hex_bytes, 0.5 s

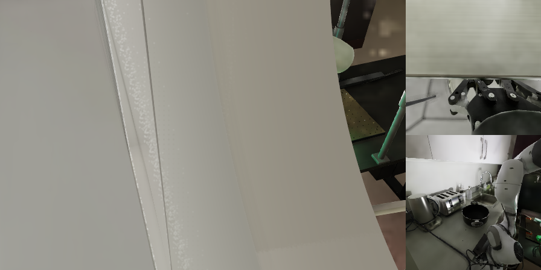R 132 1290 751, -55 82 -16, -28 -1 96, 48. Camera 1162, 0 70 71, 100 0 0

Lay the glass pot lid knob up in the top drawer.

7EE8097F97FC801801485
